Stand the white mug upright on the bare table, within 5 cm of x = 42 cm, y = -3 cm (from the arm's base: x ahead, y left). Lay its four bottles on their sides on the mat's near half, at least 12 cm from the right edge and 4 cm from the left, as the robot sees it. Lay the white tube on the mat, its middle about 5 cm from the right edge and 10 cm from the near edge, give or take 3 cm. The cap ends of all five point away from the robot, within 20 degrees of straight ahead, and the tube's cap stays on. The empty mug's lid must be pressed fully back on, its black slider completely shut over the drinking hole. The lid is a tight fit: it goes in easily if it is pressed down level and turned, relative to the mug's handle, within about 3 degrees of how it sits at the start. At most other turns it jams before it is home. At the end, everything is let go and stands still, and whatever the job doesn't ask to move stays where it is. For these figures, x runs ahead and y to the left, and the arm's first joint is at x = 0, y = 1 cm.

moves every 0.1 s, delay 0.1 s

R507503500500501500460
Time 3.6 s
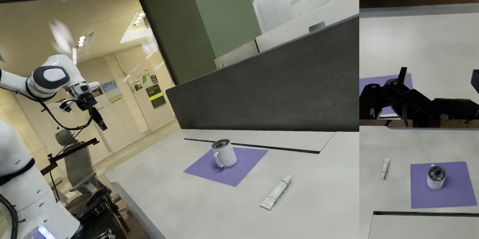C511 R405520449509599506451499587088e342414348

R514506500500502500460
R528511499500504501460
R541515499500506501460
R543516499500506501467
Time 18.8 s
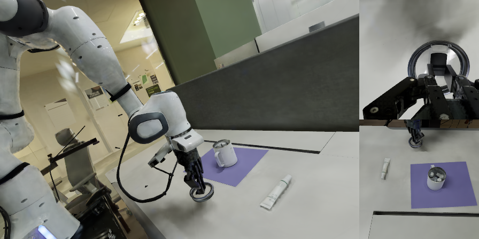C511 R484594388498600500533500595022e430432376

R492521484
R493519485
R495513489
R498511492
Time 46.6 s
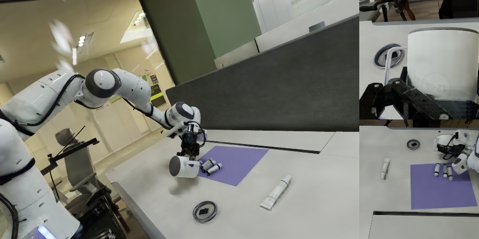C511 R470588427467546417423537551084e425479426

R508505492485481487490
R508506493486481488490
R508508494489484491490
R508508496492487493490
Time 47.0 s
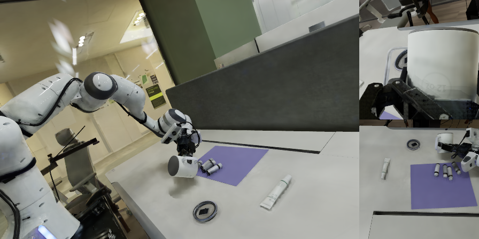C511 R470587425485535408421552533084e419480431

R508508497496491496490
R509507497498493497490
R509507497499495498490
R509507498500495499490
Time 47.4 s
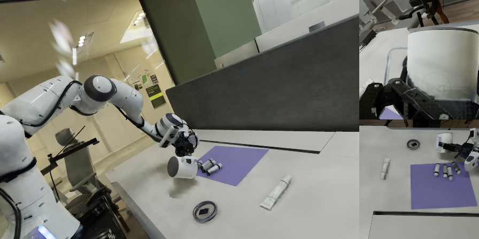C511 R471587425490532406422556527084e416481433

R508508499500495499490
R507508499500495500490
R505508500501496500490
R502507500
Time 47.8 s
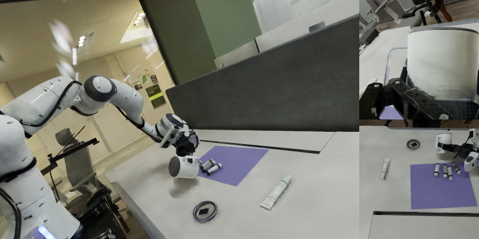C511 R472588424493532405422557525084e416482433

R501504501
hold
hold
hold
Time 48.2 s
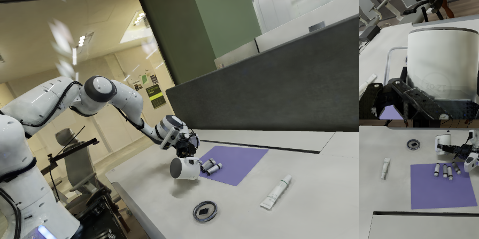C511 R473590425495532405421557524084e416482434

hold
R500499500501501498490
R500499500501501495490
R500497499503503488490
R499493498504504483490
R498487496504506478490
R497481494505506475490
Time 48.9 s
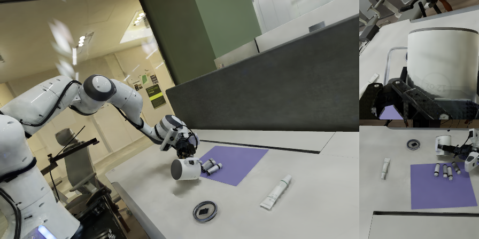C511 R473590425497536407430566528084e415479434

R495481493505507474490
R492483491506507473490
R490487489506507473490
R489491488506508473490
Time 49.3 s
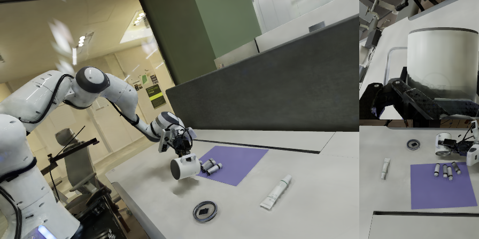C511 R474587424503542409451580535084e412470434

R489493487506508473490
R490495487506508473490
R490495487506508473490
R491495487506508473490
